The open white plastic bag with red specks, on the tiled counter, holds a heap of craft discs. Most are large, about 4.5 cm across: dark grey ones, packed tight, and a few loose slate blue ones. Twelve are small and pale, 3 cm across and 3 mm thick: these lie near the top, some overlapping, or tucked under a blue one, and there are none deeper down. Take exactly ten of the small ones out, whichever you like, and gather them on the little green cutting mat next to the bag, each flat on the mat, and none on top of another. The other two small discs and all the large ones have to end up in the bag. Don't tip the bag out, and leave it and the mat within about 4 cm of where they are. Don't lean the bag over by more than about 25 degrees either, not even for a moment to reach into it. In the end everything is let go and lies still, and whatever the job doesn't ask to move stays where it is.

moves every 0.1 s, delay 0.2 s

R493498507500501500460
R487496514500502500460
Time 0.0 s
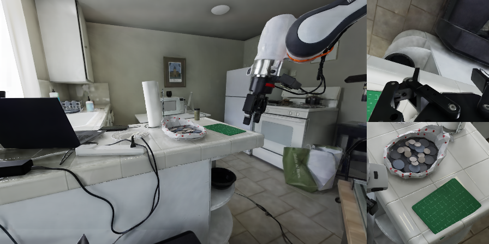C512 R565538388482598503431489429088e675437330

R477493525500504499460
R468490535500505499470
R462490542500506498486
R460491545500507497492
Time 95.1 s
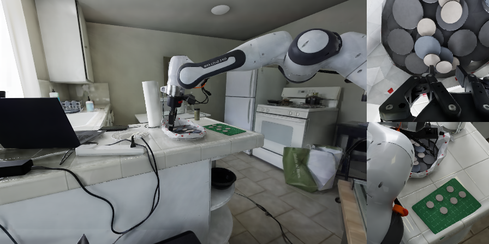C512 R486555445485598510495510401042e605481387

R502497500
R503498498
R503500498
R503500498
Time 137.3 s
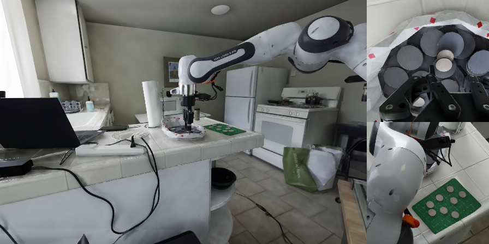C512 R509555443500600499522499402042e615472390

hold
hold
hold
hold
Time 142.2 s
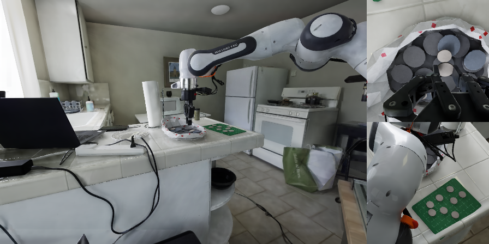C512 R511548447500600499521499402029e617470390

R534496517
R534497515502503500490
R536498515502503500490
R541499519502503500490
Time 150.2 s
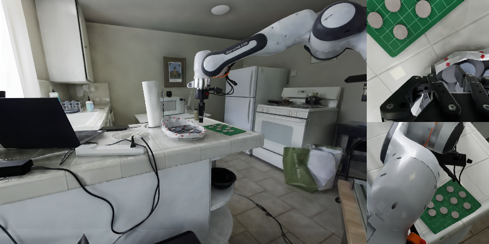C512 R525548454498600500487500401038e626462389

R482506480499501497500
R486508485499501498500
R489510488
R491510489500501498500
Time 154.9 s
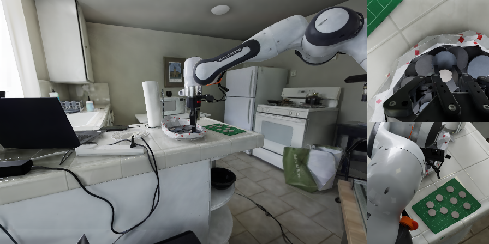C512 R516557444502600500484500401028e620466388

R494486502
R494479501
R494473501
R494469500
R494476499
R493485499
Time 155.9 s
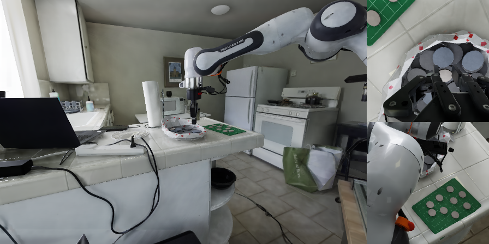C512 R517547444501600502483502402028e621463386

R492500499
R493501500
R494502501
R496503501
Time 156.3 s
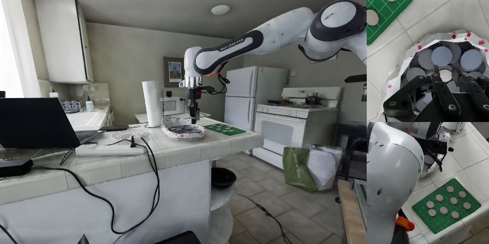C512 R516547444501600501482501402028e621463386

R497503501
R499502501
hold
hold
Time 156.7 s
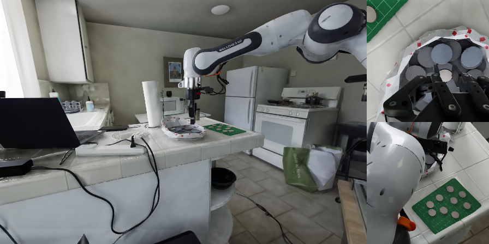C512 R515548444500600499482499402028e620465387

R501498499
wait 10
R513499503
R524500507
R538501511
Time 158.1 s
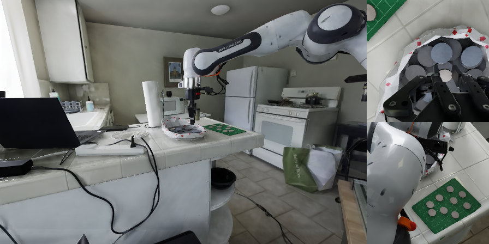C512 R515547444500600499483499401028e621464387

R548502513
R552503514
R553504513
R553504511
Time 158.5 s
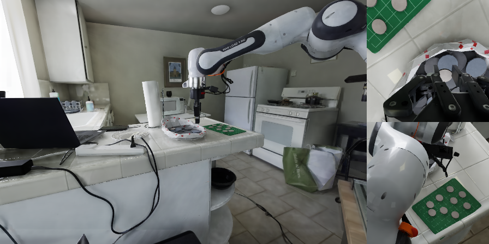C512 R527547449502600499483499401028e626460386

R552505510
R538504505
R537504505
R538505506
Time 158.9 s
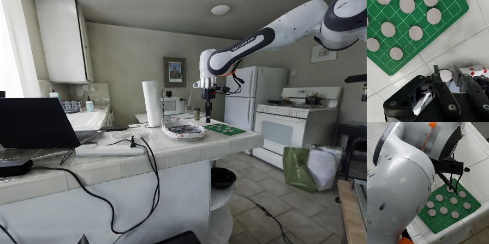C512 R541548453502600499483499401028e634454384

R543505509
R535504507
R537504509
R539504509
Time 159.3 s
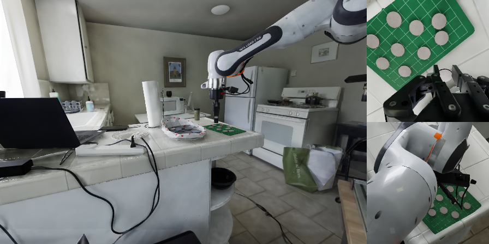C512 R550549455502600498483499401028e638451382

R544505510
R535504508
R537504509
R538505509
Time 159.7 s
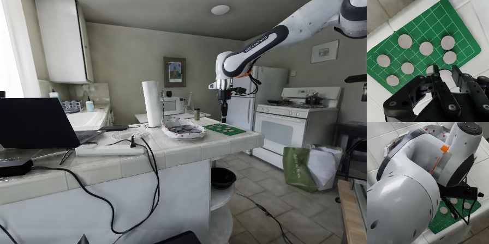C512 R561550459502600498483498401028e643448380

R537505509
R538509509
R535512508
R529513507
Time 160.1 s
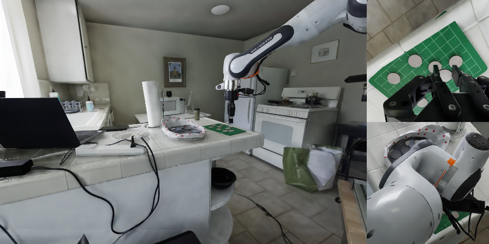C512 R573552462502600498483498401028e646446378

R521515504
R514515503
R509514501
R507512501
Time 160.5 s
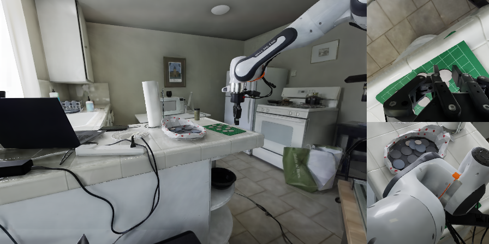C512 R579555464502600498483498401028e648445377

R504511502
R503511503
R502510503
R501509503
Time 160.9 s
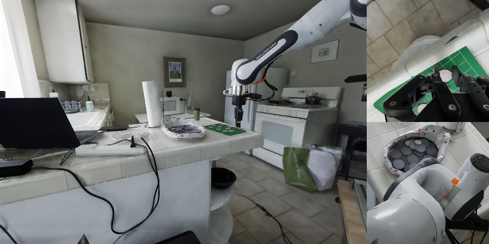C512 R580558463502600498483498401028e648445377

R501508504
R501507504502500502514
R501506505502500502508
R501503505502500501508
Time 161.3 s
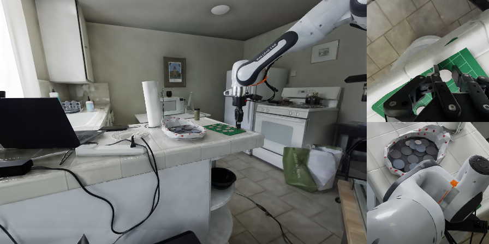C512 R580559463501600498483498401028e648445377

R500500505
R500500505
R500500505
R500500505
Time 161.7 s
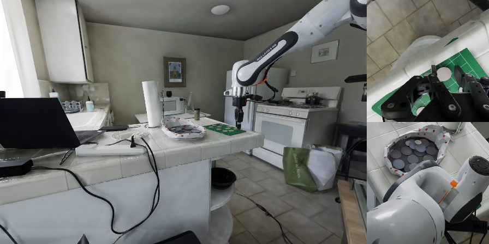C512 R581559463501600498483499402036e648445377

R500500505
R500500504
R501500503
R502501502
R502501501
R502501500
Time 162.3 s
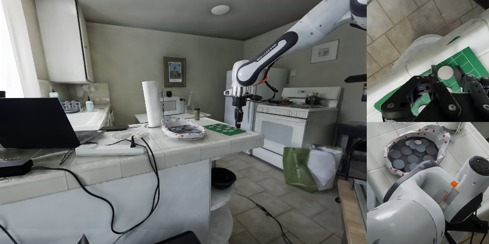C512 R580559464500600500482500402036e648445377

R501502499
R501502499
hold
hold
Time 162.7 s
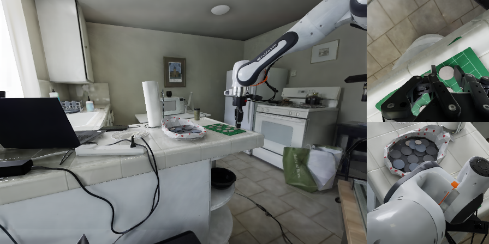C512 R580559464500600500483500402036e648445377

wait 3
R500489500
R499479500
R491463494
R483450488
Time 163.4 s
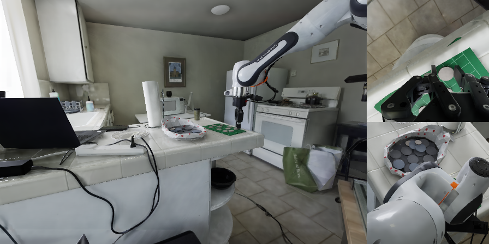C512 R581558464500600500483500401036e648445376

R472451480
R464458475
R461469473497502501500
R458479471496503502500
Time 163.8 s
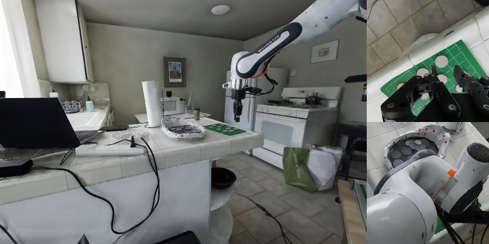C512 R576546462501600504485504401036e648443372

R459485472495503502500
R462488474495503501500
R471491480495503501500
R474493484495503501500
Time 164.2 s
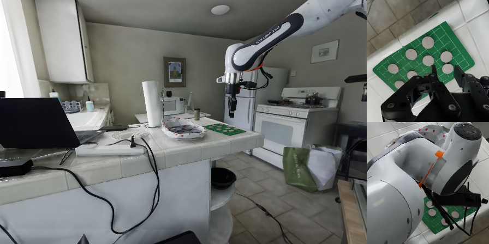C512 R566541455501600504486504401036e647442369

R477494487495503501500
R477495488495503501500
R477496488495503501500
R478497489495503501500
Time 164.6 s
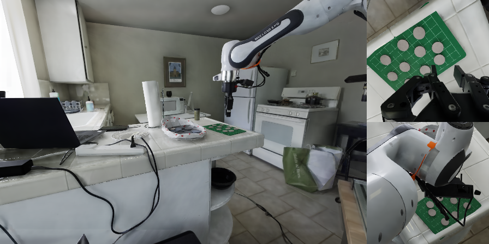C512 R561539451501600504486504401036e646442369

R482499491495503501500
R483499492495503501500
R483499493495503501500
R481499492495503501500
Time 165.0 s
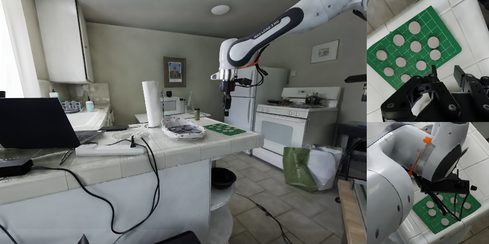C512 R558538449501600504486504401036e645442368

R481499492495503501500
R483500493495503500500
R486500494495503500500
R488500496495503500500
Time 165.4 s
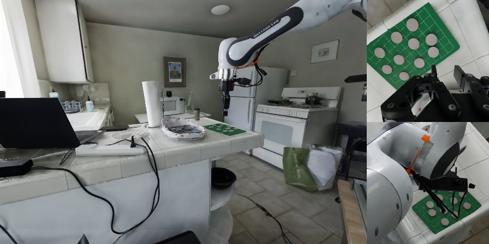C512 R556538448500600504486504401036e645442368

R489500497496503500500
R489500497496503500500
R489501497496503500500
R489501498496502501500
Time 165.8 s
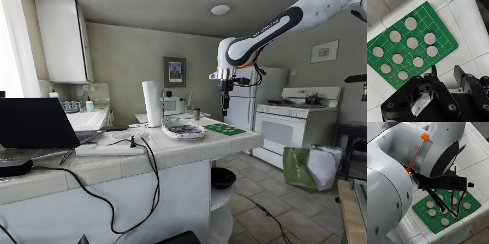C512 R556538447501600503485503401036e644443369

R492500500497501501500
R495500501
hold
hold
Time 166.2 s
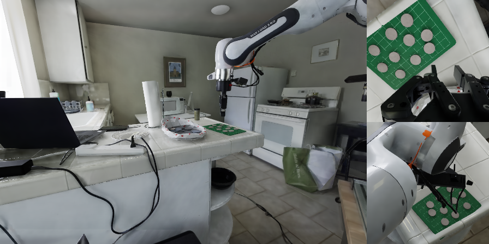C512 R553538447501600500484500401036e643444371

R501498498
R502498497
R502499498
R503499498
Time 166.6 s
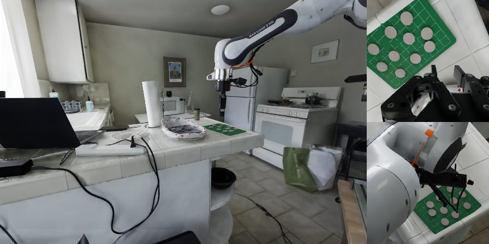C512 R553538447500600499483499401036e643444372

R503499499
R503498499
R503498499
R503498499
R503499498
R503500498
R503501498
